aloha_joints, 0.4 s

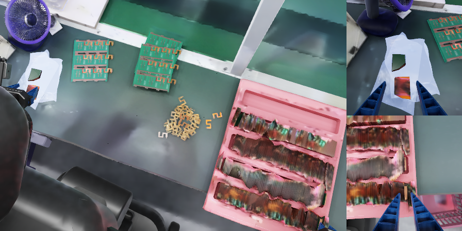R joints 26 -56 -29 -81 96 -59 45, 214 -597 91, 42 5 -91, 10 -99 0, 20. L joints 14 67 -52 -128 -31 59 -12, 226 331 45, 65 17 -74, 26 -97 0, 55. Camera 135 -205 871, 23 11 -97, 41 -91 0
[0.237, 1.170, -0.907, -2.230, -0.544, 1.026, -0.215, 0.54, 0.459, -0.983, -0.510, -1.409, 1.681, -1.022, 0.779, 0.20]

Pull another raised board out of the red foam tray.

[0.237, 1.170, -0.907, -2.231, -0.544, 1.026, -0.215, 0.55, 0.402, -0.962, -0.462, -1.332, 1.690, -0.994, 0.730, 0.20]
